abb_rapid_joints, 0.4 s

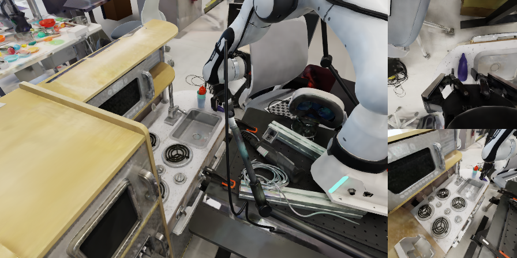R joints -30 63 -4 -95 10 159 -38, 522 -357 23, 0 0 -100, 5 100 0, 54. Camera 186 539 769, 34 -64 -69, -88 -47 0
MoveAbsJ [-30.2,62.9,-4.2,-94.9,9.7,159.1,-38.3], vmax, fine, tool0;
g_MoveTo 54.2;

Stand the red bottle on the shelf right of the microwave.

MoveAbsJ [-27.9,53.9,-6.5,-100.6,11.7,154.2,-30.9], vmax, fine, tool0;
g_MoveTo 53.8;
